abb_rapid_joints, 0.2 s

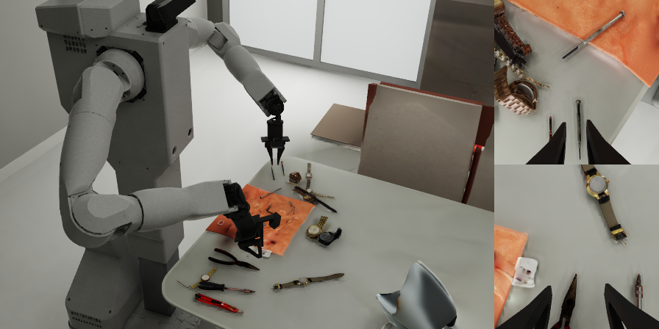R joints -55 -64 88 120 -110 -27 -53, 480 -200 86, 41 8 -91, 21 -98 1, 49. L joints -4 71 -27 -122 17 47 40, 369 281 72, 13 -31 -94, -92 -39 0, 19. Camera 910 -1437 1292, -29 77 -56, 93 35 0
T_ROB_R: MoveAbsJ [-54.9,-64.4,87.7,119.8,-110.5,-27.4,-53.5], vmax, fine, tool0;
T_ROB_R: g_MoveTo 49.2;
T_ROB_L: MoveAbsJ [-4.1,71.4,-27.2,-122.2,16.8,46.8,40.5], vmax, fine, tool0;
T_ROB_L: g_MoveTo 19.0;

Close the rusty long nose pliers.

T_ROB_R: MoveAbsJ [-55.0,-64.5,87.7,119.9,-110.4,-27.4,-53.5], vmax, fine, tool0;
T_ROB_R: g_MoveTo 50.0;
T_ROB_L: g_MoveTo 20.0;
